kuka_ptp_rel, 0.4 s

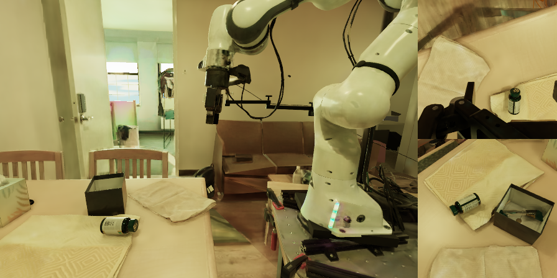R joints 0 -37 -11 -156 3 122 -7, 356 -39 357, 7 14 -99, 4 99 14, 87. Camera 259 616 460, 16 -96 -22, -99 -16 2

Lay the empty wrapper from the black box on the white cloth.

PTP_REL {A1 1.96, A2 12.11, A3 -0.30, A4 5.72, A5 2.33, A6 6.82, A7 0.84}
GRIP(45.5)
